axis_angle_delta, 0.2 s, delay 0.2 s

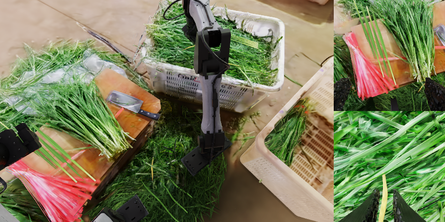R 411 -491 394, 1 -26 -97, -100 -6 1, 19. L 277 248 611, 48 -3 -88, -3 -100 1, 94. Camera -41 12 1066, 34 -24 -91, -60 -80 -1

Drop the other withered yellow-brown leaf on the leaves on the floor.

right position: 0.1 -0.4 -1.3; rotation: -0.47 0.88 0.08 0.1; gripper: 1.8
left position: 0.0 0.0 0.0
